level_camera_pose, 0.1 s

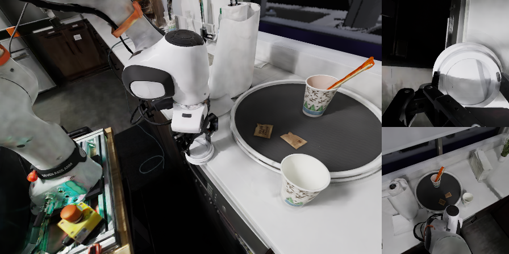R -48 449 384, -5 99 9, 84 0 54, 76. Camera 476, -11 68 73, 99 16 0
R488612346495599509584500554076

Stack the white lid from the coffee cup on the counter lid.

R488612346495599509584499554068
